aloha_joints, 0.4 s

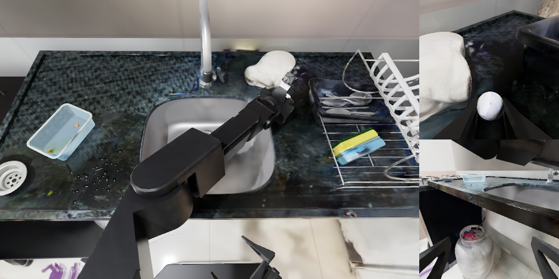R joints -3 37 78 -124 -11 -35 -2, 226 -1 -8, 71 70 1, 70 -71 0, 99. L joints 68 11 -84 33 69 0 -11, 662 -192 15, 65 -64 -41, -70 -71 0, 30. Camera 235 54 553, 46 -2 -89, -1 -100 1
[1.185, 0.184, -1.463, 0.572, 1.211, -0.005, -0.193, 0.30, -0.061, 0.645, 1.359, -2.170, -0.198, -0.618, -0.030, 0.99]

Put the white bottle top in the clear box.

[1.200, 0.141, -1.451, 0.679, 1.215, 0.042, -0.234, 0.00, -0.061, 0.645, 1.359, -2.170, -0.198, -0.618, -0.030, 1.00]
